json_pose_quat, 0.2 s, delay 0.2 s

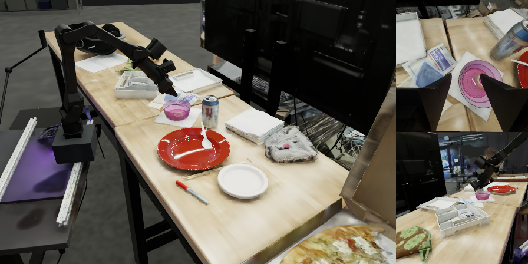R 404 124 93, 65 0 -76, 11 -99 9, 56. Camera 312 -1167 718, 13 83 -54, 99 -15 0
{"arm": {"position": [0.404, 0.124, 0.093], "rotation": [0.024, 0.936, 0.068, 0.344], "gripper": 0.056}}

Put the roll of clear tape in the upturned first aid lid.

{"arm": {"position": [0.414, 0.102, 0.079], "rotation": [0.024, 0.956, -0.142, 0.256], "gripper": 0.055}}
